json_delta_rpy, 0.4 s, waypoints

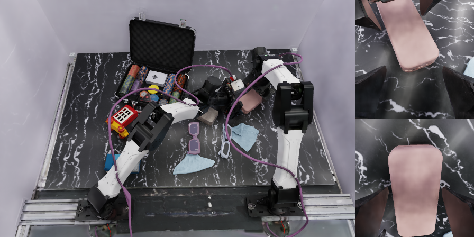R 482 -321 36, 24 -33 -91, -79 -61 1, 86. L 426 -221 43, 25 -91 -35, -96 -27 1, 87. Camera -180 29 965, 50 1 -86, -2 -100 -2

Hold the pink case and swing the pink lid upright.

{"right": {"position": {"x": -0.2, "y": -1.4, "z": 2.2}, "rotation": {"roll": -0.2, "pitch": -0.3, "yaw": 0.0}, "grip": 1.00}, "left": {"position": {"x": 1.4, "y": -15.2, "z": -14.4}, "rotation": {"roll": -0.8, "pitch": -0.5, "yaw": 1.0}}}
